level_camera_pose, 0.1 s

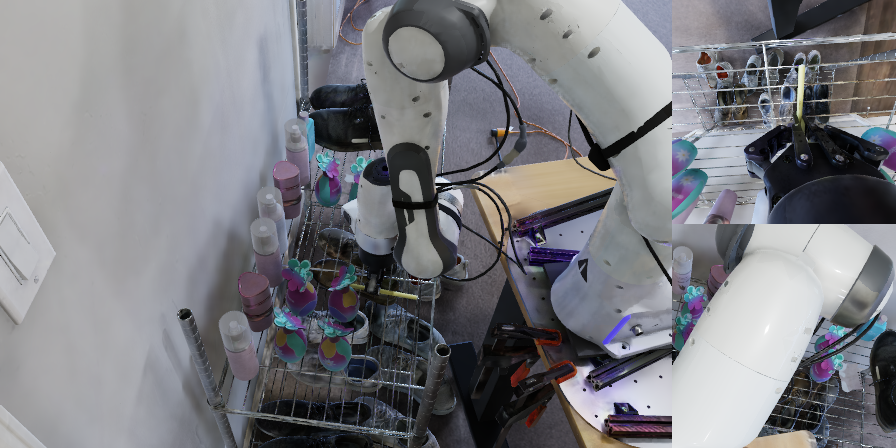R 72 1044 696, -2 100 1, -22 1 -98, 9. Camera 856, 0 77 64, 100 1 0
R518761424498600501478501402009

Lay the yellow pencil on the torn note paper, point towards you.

R520743428500600500463500407000
